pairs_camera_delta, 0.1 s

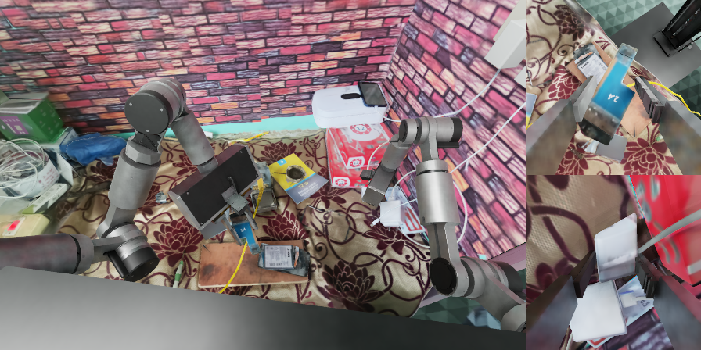R 340 64 777, 14 50 85, 55 -75 35, 37. L -36 122 536, 35 79 51, -67 59 -45, 42. Base. Head 7 52. Camera 687, 0 -62 -79

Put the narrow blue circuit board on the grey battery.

R: rotation rx=-0.1 ry=+0.0 rz=-0.1 grip=-22 | L: position x=+38 y=+19 z=-2 rotation rx=+0.1 ry=-1.4 rz=-1.6 grip=-42 | base forward=+0 left=+0 turn_left=+0.0 | head pan=+0.0 tilt=-0.1
